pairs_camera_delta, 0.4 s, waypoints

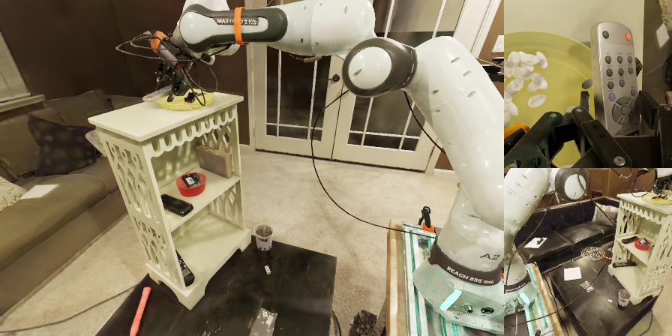R -289 -246 813, -54 64 55, -69 -71 14, 53. Camera 963, -3 -86 -51

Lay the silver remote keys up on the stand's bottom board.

position x=-1 y=-3 z=+2 rotation rx=-0.8 ry=-0.4 rz=+1.0 grip=-48
